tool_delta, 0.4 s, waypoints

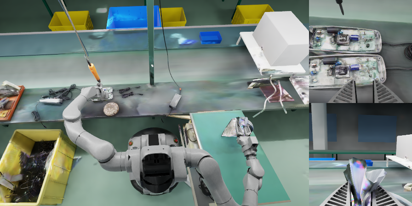R 605 1067 504, 2 4 100, 100 -2 -2, 35. L -447 1245 838, -7 88 47, 99 0 16, 29. Camera 1275, 0 85 53, 100 0 0

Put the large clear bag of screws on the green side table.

R460518529499486502465 L500500500500500500502
